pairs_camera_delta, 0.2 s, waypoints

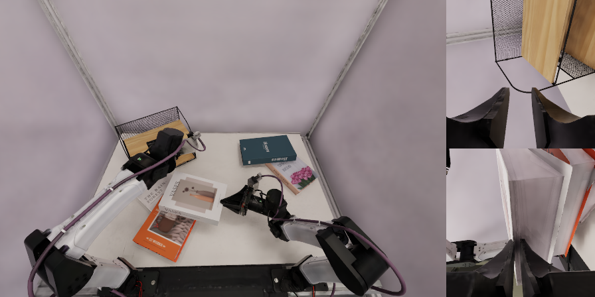R 4 200 712, -92 -26 29, 2 71 70, 6. L -245 -14 691, -27 -36 89, 26 86 43, 27. Camera 836, 3 -64 -77

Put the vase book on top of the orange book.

R: position x=-20 y=-2 z=-14 rotation rx=+5.1 ry=-10.6 rz=-7.8 grip=-4 | L: position x=+0 y=+0 z=+0 grip=+1
